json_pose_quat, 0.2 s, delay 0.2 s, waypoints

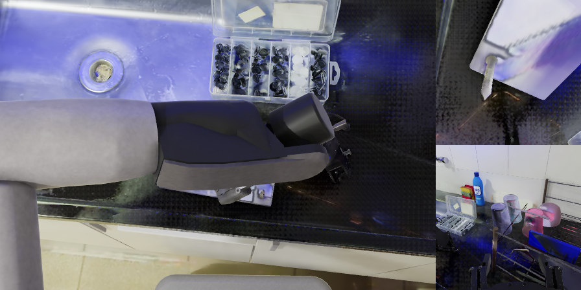R 258 -439 240, 90 33 -27, 34 -94 -1, 70. L 380 -145 10, 16 -38 -91, 93 38 1, 4. Camera 157 9 861, 27 4 -96, 2 -100 -4
{"right": {"position": [0.258, -0.439, 0.240], "rotation": [0.110, -0.785, -0.135, -0.594], "gripper": 0.070}, "left": {"position": [0.380, -0.145, 0.010], "rotation": [0.177, 0.547, 0.810, -0.115], "gripper": 0.004}}

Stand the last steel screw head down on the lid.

{"left": {"position": [0.379, -0.145, 0.015], "rotation": [0.174, 0.546, 0.811, -0.118], "gripper": 0.000}}
